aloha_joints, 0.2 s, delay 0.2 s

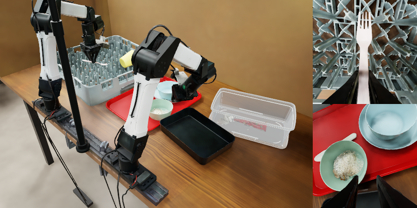R joints -1 109 74 -49 -34 -66, 366 -158 92, 9 58 -81, 92 -36 -15, 32. L joints 21 105 84 -71 -1 24, 311 362 130, -1 -1 -100, -4 -100 1, 17. Camera -364 -705 711, 60 55 -58, 67 -74 0
[0.371, 1.825, 1.460, -1.238, -0.010, 0.413, 0.18, -0.017, 1.911, 1.297, -0.850, -0.599, -1.148, 0.34]

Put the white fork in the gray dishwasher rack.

[0.359, 1.863, 1.416, -1.162, -0.023, 0.454, 0.13, -0.017, 1.911, 1.297, -0.850, -0.599, -1.148, 0.33]
